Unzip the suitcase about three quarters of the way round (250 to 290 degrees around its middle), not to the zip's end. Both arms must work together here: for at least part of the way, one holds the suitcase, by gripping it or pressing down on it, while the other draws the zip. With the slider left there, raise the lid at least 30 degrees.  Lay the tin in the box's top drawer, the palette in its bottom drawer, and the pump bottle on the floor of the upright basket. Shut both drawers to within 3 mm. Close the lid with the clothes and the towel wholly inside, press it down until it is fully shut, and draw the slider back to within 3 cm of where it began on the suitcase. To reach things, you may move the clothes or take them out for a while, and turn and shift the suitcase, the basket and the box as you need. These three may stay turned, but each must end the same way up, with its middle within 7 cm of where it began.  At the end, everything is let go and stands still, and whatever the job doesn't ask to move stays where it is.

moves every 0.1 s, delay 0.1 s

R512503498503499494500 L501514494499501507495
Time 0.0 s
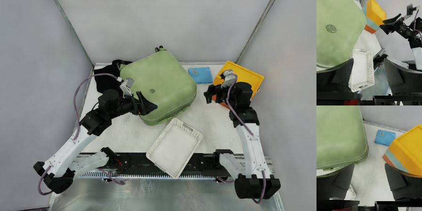C560 R567669368470537588595500532084 L489656340579528555557433452085

R524505497505498487500 L501528487499503514495
R525505496506497486500 L501531486499503515500
R525501496508495483492 L496540488499503519494
R521499495508492482492 L491546492499502521494
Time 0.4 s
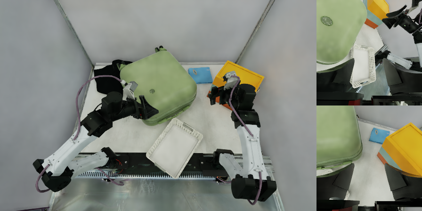C560 R574672367476537590595490530083 L490662335578537551561438451079

R518499496508492483494 L490545493500502521495
R521499496509492481495 L493547489500504522494
R523501496509491480500 L495547486500504524494
R521500497509492482500 L497540488500504521500
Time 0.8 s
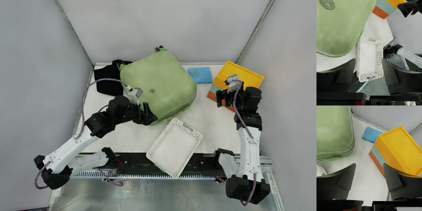C560 R582673366479536591592475531074 L489673332572550548569448450072

R523498498510492481500 L496543487500503522494
R523497499511490480500 L495545488500502523494
R521494499511491482500 L495539489501502520500
R523494499511491480492 L495541488501503522494
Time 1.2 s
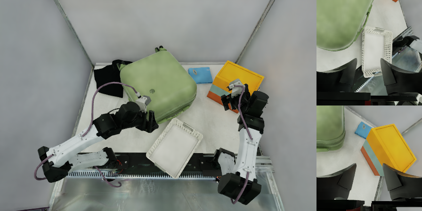C560 R592676364483536592586460532073 L490684327564564543575460447065

R523495500512489478492 L494542488501502523495
R520495500511490481494 L495536489501502520500
R523496500511490480500 L495540487500502521494
R523496501511489478500 L493541488500501522494
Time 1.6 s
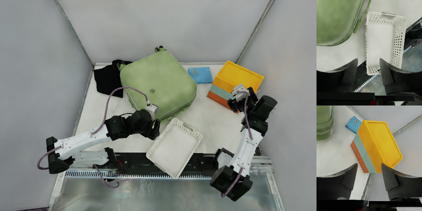C560 R601677363486532594577444531065 L491695322553575539578475443060

R521496501510490481500 L494535489501501519495
R523498500510491480492 L495538487500501520494
R523497500511490479492 L495538486500500521494
R520497500510490481494 L496534487501500519500
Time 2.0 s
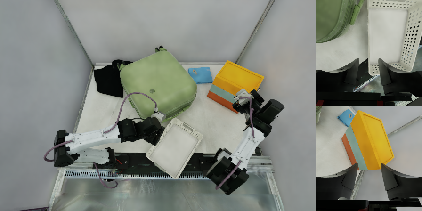C560 R610678362487529595565430530060 L491705317540584537579489440052

R525498499510490479500 L494523492501499514500
R528497499511489477500 L493507500502498506500
R522496499510491481500 L493499504503497502500
R523497503510490480492 L494498504503498502500
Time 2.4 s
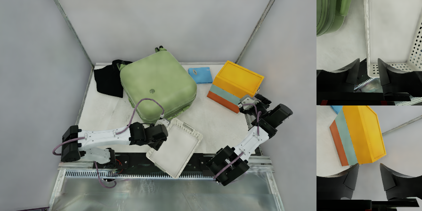C560 R621679361489525596551418527057 L492713314529589535579498439050

R523495506511489477492 L494498503502498502500
R528497514514489476493 L494499503502498502500
R530500519515489476500 L495498502
R522502527517488476500 L497498502
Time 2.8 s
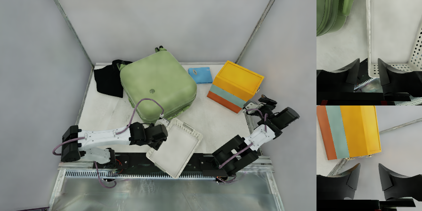C560 R631682363488521597535409524049 L491713314528589536580500440050

R517502529517489476500 L498498501
R509498522515491480500 L500498500
R503496518513492482500 L501498500
R498496515511492485500 L502498500
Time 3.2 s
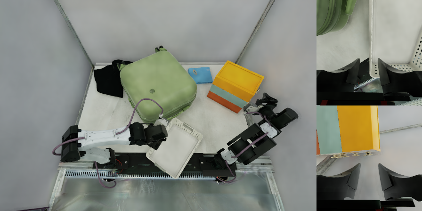C560 R639688370485512598517403514049 L490713315526589537580501440050

R497502513509492487500 L502499500
R496507511507493491500 L502499500
R495506509506494492500 L502499500
R494503508506494493500 L502499500
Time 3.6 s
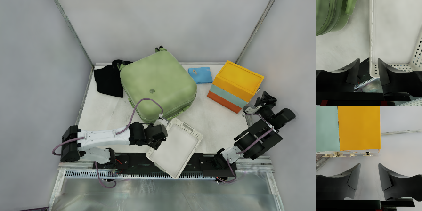C560 R641691373483508598508401509049 L490713315526589537580501440050

R494502508505495494500 L502499500
R494503507504495495500
R494505507503495496500
R494505506503495496500
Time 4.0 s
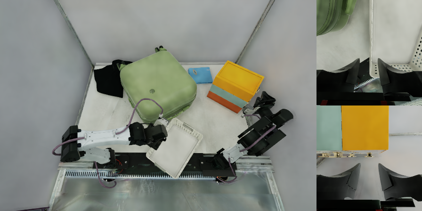C560 R641692374482505598504400506049 L490713315526589537580501440050

R493504505502495497500
R492501504502495498500
R492500503501496499500
R492500503501496499500
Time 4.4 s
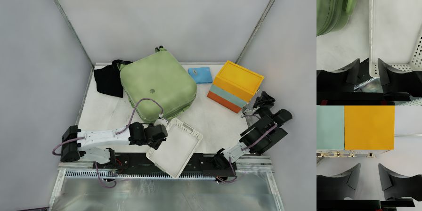C560 R642692375481504598501400504049 L490713315527589537580501440050

R492502502500496500500
R492502502500496500500
R493502502500497500500
R495502501
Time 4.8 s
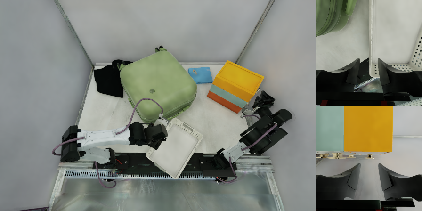C560 R640692375479504598500400504049 L490713315527589538580501440050

R498502501
hold
hold
hold
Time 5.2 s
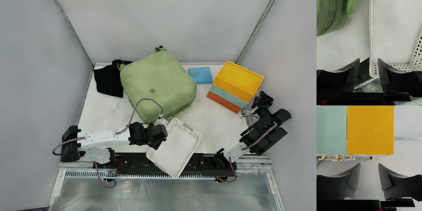C560 R639693376478504597501400504049 L490713315527589538580501440050

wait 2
R500498505 L504509503
R500498511 L508518506
R500497515 L510525508
R504496515 L507531508
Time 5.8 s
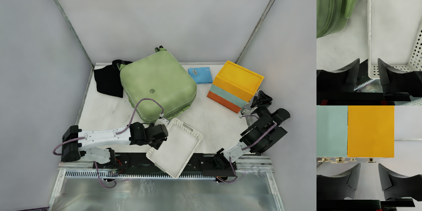C560 R638694377476504597501400504049 L492713315529588538580500440050

R508492513501504500500 L503530507
R510490512501504499500 L502526506
R510490511501504500500 L502522505
R509490510501504500500 L500521504
